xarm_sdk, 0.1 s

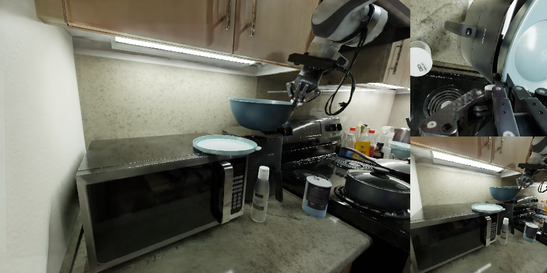R 618 -123 423, 29 8 -95, 91 28 31, 6. Camera 180 481 440, 87 -43 -22, -44 -90 3
arm.set_servo_cartesian([617.8, -123.1, 422.9, 162.2, 0.5, 107.1])
arm.set_gripper_position(58)

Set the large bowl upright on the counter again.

arm.set_servo_cartesian([617.9, -124.3, 427.2, 162.5, 0.5, 107.1])
arm.set_gripper_position(1)
